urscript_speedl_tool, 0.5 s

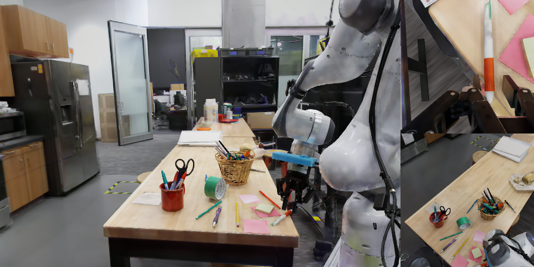R 296 402 802, -30 90 -30, -69 1 72, 30. Camera 421, 0 18 98, 100 1 0

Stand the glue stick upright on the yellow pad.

speedl(in_tool([-0.002, 0.089, -0.119, -0.14, -0.09, -0.02]), a=5)
rq_move(154)
